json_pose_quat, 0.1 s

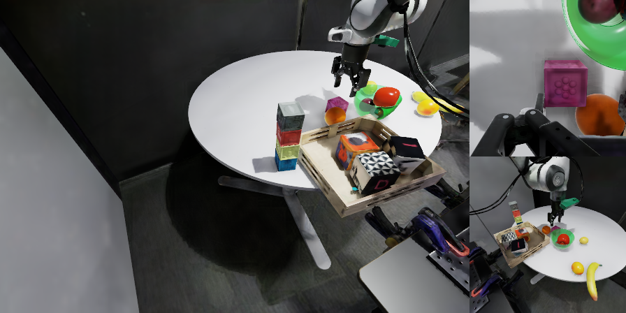R 652 -99 103, -2 0 -100, -100 8 2, 77. Camera 144 540 546, 66 -25 -71, -43 -90 -8
{"arm": {"position": [0.652, -0.099, 0.103], "rotation": [0.007, 0.679, -0.734, -0.008], "gripper": 0.077}}

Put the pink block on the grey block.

{"arm": {"position": [0.661, -0.101, 0.092], "rotation": [-0.001, 0.688, -0.726, 0.000]}}
